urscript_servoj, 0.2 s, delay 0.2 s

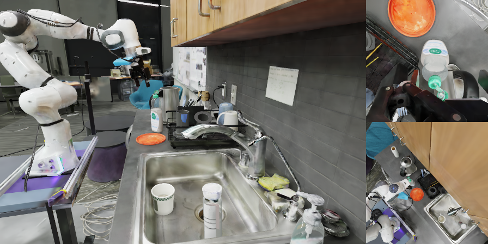R joints -27 -43 40 -140 32 115 -39, 409 163 395, 21 7 -98, -57 82 -6, 88. Camera 374 -1026 556, 20 93 -30, 98 -21 -1
servoj([-0.4736, -0.7467, 0.7067, -2.4409, 0.5507, 2.0072, -0.6734])
rq_move(0)

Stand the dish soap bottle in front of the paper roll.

servoj([-0.8329, -0.6911, 0.9409, -2.2151, 0.6811, 1.8454, -1.1024])
